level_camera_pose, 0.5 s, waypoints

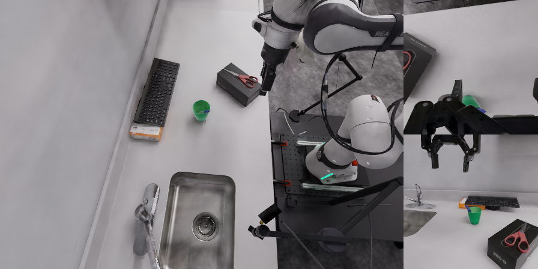R 208 580 479, -3 99 -10, -20 -10 -97, 82. Camera 1030, 0 89 45, 100 0 0
R552645370497599490480490403082

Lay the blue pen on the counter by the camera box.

R506675377517596479423499436082
